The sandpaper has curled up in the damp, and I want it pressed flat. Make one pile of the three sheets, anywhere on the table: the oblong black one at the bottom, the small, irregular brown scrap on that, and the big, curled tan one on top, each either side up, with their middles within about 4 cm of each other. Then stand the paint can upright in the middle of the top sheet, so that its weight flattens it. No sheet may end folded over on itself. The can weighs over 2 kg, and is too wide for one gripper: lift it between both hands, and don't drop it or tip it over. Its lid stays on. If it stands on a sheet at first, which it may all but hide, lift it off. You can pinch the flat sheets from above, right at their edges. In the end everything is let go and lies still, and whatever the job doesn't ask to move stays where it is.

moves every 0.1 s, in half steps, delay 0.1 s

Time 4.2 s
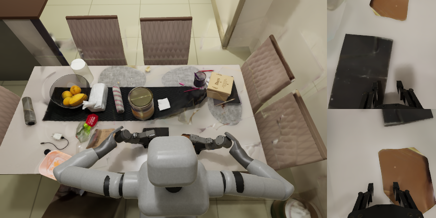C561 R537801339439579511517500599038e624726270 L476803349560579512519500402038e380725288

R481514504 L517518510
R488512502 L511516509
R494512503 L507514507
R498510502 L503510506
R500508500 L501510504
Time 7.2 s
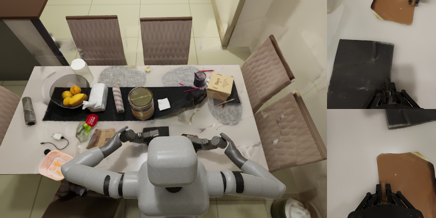C561 R533807340438578510516500599009e620733272 L481808352562578512518500402011e384731292

R504504499 L492508499
R502502498 L492508499
L492506499
R502498500 L490504499
R502494500 L490500499
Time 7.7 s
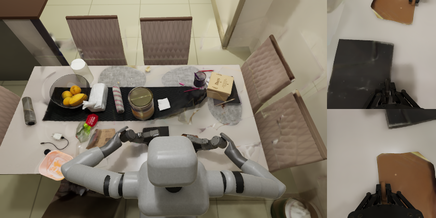C561 R533807340439578510517500599009e620733272 L481808352561578512519500402011e384731291

R500474504 L481488494
R495454505 L473478491
R486430512 L460472485502498500491
R482420516503498504491 L452472478
R486444514503498504491 L468482484
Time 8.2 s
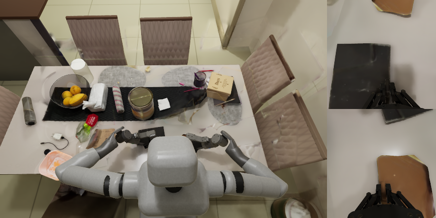C561 R533799340440579509517502598009e622730273 L473805349559580512520499402010e380725288

R480454512503496504491 L466490484502498498491
R469448510503494504491 L453492476500496496491
R469448510503494506491 L448496477
R463448509503494508491 L450496478502496500491
R457446509503492508491 L447494475
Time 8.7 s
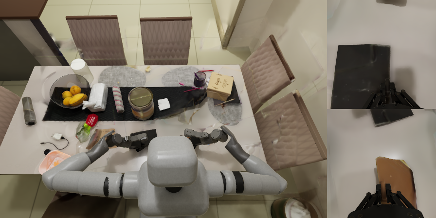C561 R528788343438578508514501599009e621731276 L461804344559580514523499403010e375714280

R459452509503492506491 L451496476500498500491
R463456509503494506491 L456500478500498498491
R465458508503494506491 L462502481
R467458506503492506491 L462504483500498500491
R475468505501494506491 L475502489
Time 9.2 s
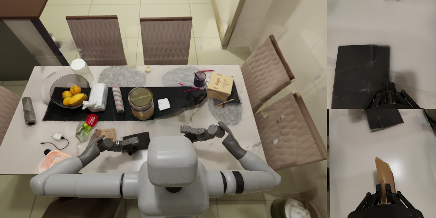C561 R520779344434575506510501600009e619734282 L449804338559579515525500403010e373703274

R481476504 L483504492
R486482502 L487506494
R486482500502496502491 L486506496
R486484500 L488504497
R488484501 L490502497
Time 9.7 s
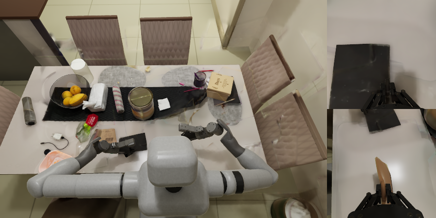C561 R517775345433574505508501600009e617735285 L444806336559580515526499403010e373700272

R492488499e503492506 L496500498
R492490499e505490505 L496502500
R496492500502498502491 L494504497
R494492499 L496504500
R496492500
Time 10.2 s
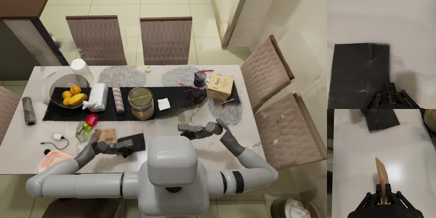C561 R516774345433574504507501600009e618735287 L441807335558580515526500403010e373699272

R496492500 L506496501
R496494500 L508496501
R498496502 L506496501
L504496500
hold
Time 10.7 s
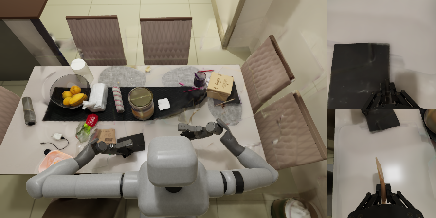C561 R516774345432573504507501600009e618735287 L441807336559579515526500403009e373699272

hold
hold
hold
hold
hold
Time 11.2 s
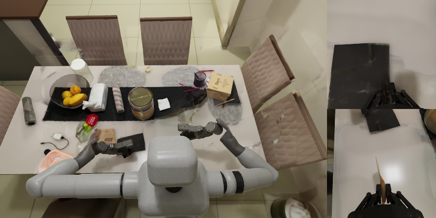C561 R516773345432573504507500600009e618735287 L441807335559579515525500403009e373699272

hold
hold
hold
hold
hold
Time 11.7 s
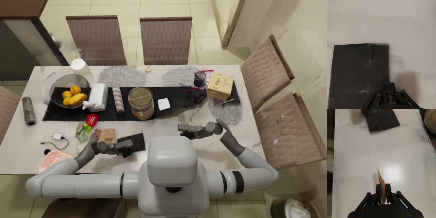C561 R516773345432573504507500600009e618735287 L441807335559579515525500403009e373699272

hold
hold
hold
hold
hold
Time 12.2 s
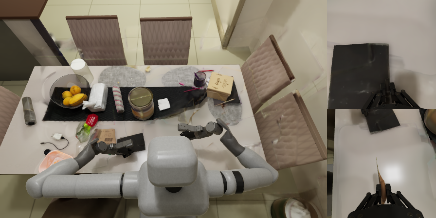C561 R516773345432573504507500600009e618735287 L441807335559579515525500403009e373699272

hold
hold
hold
hold
hold
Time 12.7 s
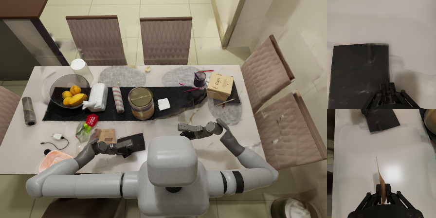C561 R516773345432573504507500600009e618735287 L441807335559579515525500403009e373699272

hold
hold
hold
hold
hold
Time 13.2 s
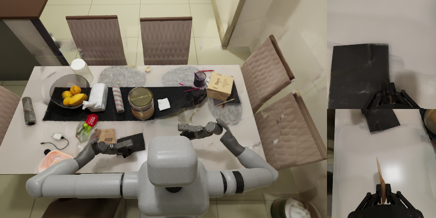C561 R516773345432573504507500600009e618735287 L441807335559579515525500403009e373699272

hold
hold
hold
hold
hold
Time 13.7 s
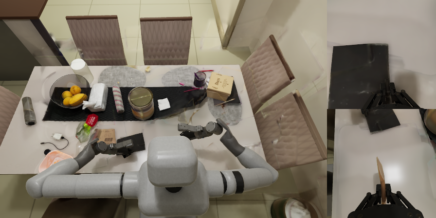C561 R516773345432573504507500600009e617735287 L441807335559579515525500403009e373699272

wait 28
R486500500 L500500500500498500518
R469500502500498500492 L500500500500498500518
R445500501500496500492 L500502500500500500514
R431502504500496500492
R433500502500494502492
R435500502 L498498500
